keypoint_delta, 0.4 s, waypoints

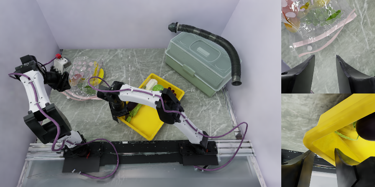R -94 884 358, -2 100 0, 95 2 30, 37. L -370 736 486, 40 76 52, 80 -1 -60, 39. Camera 942, 1 86 51, 100 -1 0

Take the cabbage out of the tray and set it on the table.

R491501512506501510502499483 L500500500504500497497500503
